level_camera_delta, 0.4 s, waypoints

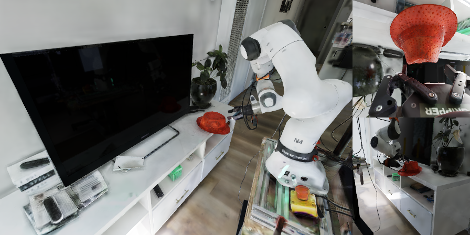R 383 628 1034, -85 46 25, -29 0 -96, 87. Camera 744, 1 54 84, 100 -3 0

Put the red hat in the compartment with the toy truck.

R440537517499498499499
